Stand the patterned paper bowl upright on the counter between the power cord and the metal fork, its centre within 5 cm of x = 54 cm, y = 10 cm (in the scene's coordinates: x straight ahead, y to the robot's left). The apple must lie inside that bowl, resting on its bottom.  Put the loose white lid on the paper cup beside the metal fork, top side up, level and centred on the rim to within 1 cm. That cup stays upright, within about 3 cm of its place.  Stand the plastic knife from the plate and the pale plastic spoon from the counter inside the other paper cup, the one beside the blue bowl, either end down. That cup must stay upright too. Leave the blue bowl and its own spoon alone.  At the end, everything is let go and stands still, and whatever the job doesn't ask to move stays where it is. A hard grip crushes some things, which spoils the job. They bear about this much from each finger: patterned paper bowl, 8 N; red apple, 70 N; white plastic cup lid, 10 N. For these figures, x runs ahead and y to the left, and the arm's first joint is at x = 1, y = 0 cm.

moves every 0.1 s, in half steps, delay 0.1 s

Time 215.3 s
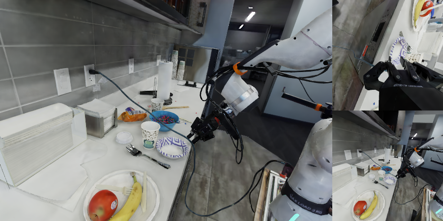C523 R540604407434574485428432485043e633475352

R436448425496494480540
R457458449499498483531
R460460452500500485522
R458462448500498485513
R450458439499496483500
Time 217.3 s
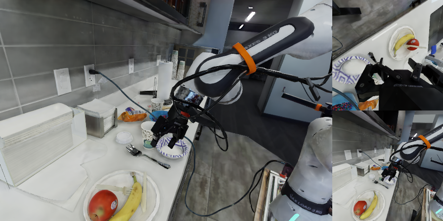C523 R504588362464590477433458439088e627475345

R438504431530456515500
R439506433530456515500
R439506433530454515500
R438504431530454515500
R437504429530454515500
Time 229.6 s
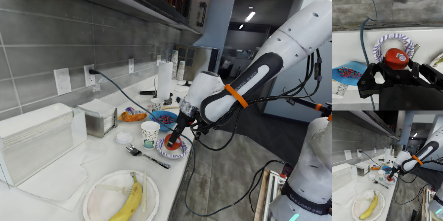C523 R519608403473596511463500407076e618477356

R510518504
R510518504
R510518504
R510518504
R510512504
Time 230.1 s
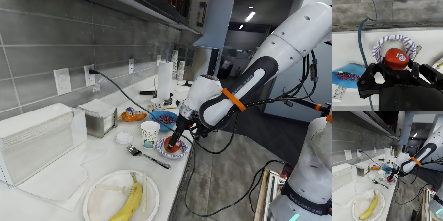C523 R519611403473596511463500407076e616477358

R510506504
R510500504
R510498504
R510496502
R509496501
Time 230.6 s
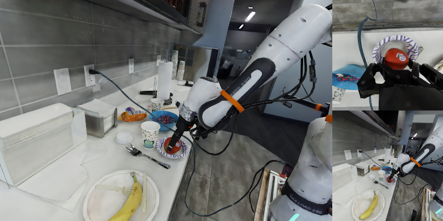C523 R519613404473596511463500407076e615478359

R507496495
R504494494
R502494495
R501494497
R502496499
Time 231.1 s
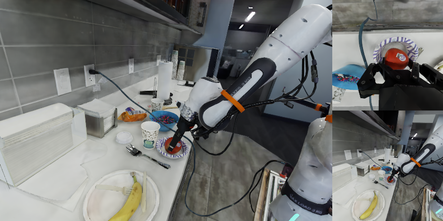C523 R520613404472596511464500407076e615478358

hold
hold
hold
hold
R500502500499502498514
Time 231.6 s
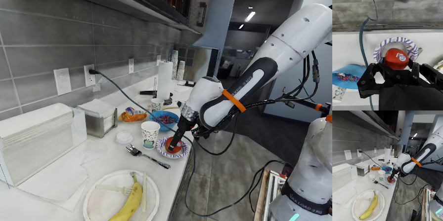C523 R520612404472595511464500407076e616477358

R500500500499502498512
R500500500499502498512
R499500498499502498506
R499502498
hold
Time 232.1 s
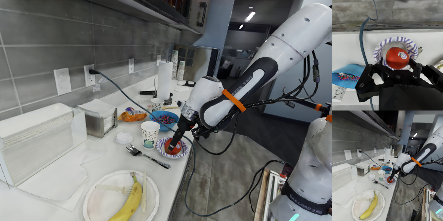C523 R520612404472595511464500407088e616477358

hold
hold
hold
hold
hold
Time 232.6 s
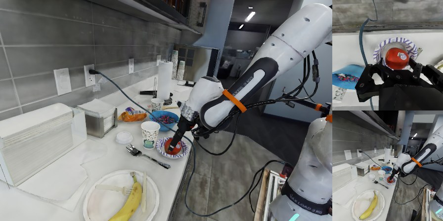C523 R521612403473596511463500407088e616477358

R496500502
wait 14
R502470499
R505442496
R509396492
R514360487
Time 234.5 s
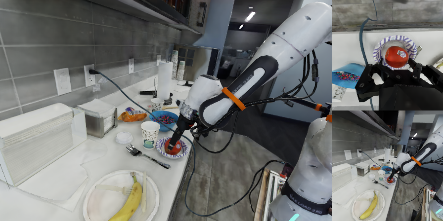C523 R519609403474596510463500407088e618477357

R499340492500500500500
R481336495498498496500
R455378506497498493500
R433422516496498491500
R417464520495498489500
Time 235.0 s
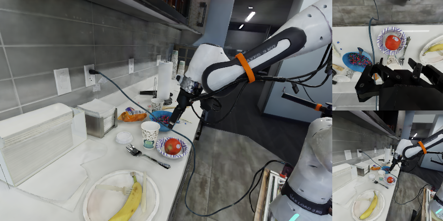C523 R516583404475596510464500407088e629475350

R427492518495498489500
R417508520495496487500
R412510522495496487500
R400508525493496488500
R413506520493496490500
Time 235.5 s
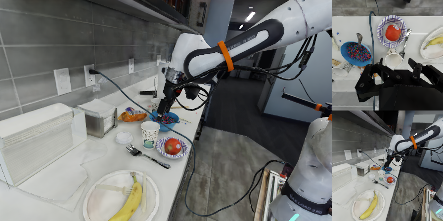C523 R503579408482598508466501406088e618477356

R411506520493496490500
R406504520495496489500
R398502521495496487500
R410502514493496490500
R406506514493496490500
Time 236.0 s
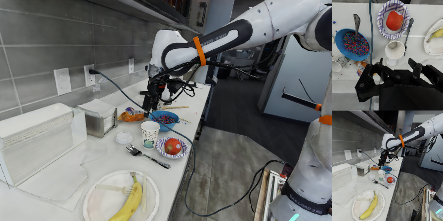C523 R489580413489599505468501405088e603483365

R401510514493496490500
R391510516495496489500
R406510509496496491500
R409528510496496491500
R413546509496496491500
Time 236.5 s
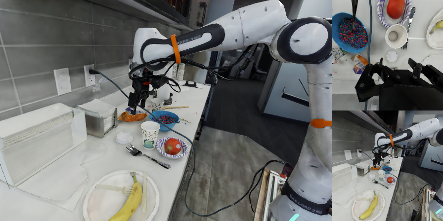C523 R476581418495600502469501405088e589493373

R410558512496496491500
R424550506495496493500
R440562502498496496500
R455572497
R466576493
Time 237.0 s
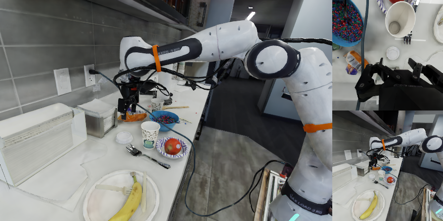C523 R466591422500600500470500405088e577507378

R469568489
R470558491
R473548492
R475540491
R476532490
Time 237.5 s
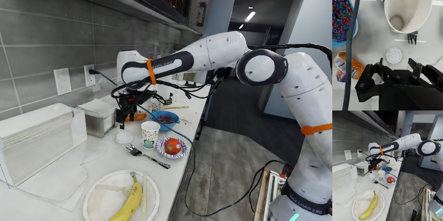C523 R464604422502600499470499405088e573513380

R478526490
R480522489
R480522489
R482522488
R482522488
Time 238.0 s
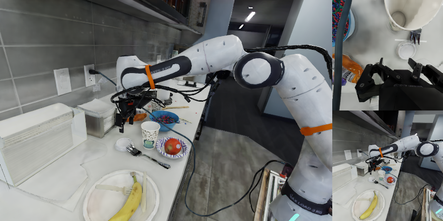C523 R463608422502600499470499405088e572515381

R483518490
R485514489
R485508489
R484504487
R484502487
